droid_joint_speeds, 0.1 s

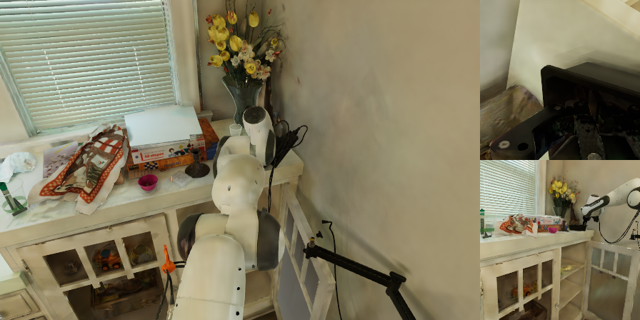R joints -42 62 -7 -43 -3 143 -53, 653 -676 22, 34 -49 -80, -12 82 -55, 10. Camera -123 -2 718, 67 -46 -58, -57 -82 0

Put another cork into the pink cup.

[0.06, -0.46, -0.02, -0.39, -0.02, -0.07, 0.01, 1.00]
